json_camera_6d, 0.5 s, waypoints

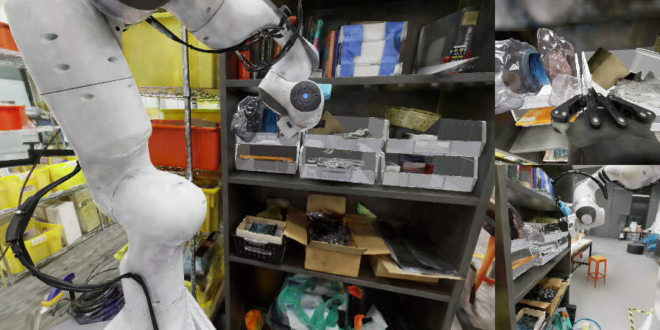R 222 -147 808, 26 2 96, 95 18 -26, 4. Camera 289, 1 -96 -27
{"arm": {"position": [0.222, -0.147, 0.808], "rotation": [0.177, -0.984, -0.029, 0.948, 0.178, -0.264], "gripper": 0.004}}

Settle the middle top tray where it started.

{"arm": {"position": [0.218, -0.146, 0.809], "rotation": [0.174, -0.984, -0.025, 0.950, 0.174, -0.259], "gripper": 0.000}}
